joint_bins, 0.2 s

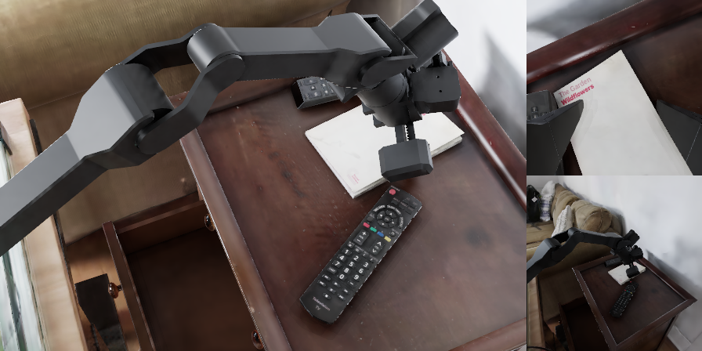R joints 10 154 127 -34 5 28, 613 94 274, 49 0 -87, -29 -94 -17, 86. Camera 236 -339 1013, 18 50 -85, 94 -34 0

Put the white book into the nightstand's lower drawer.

130 126 134 120 129 130 255
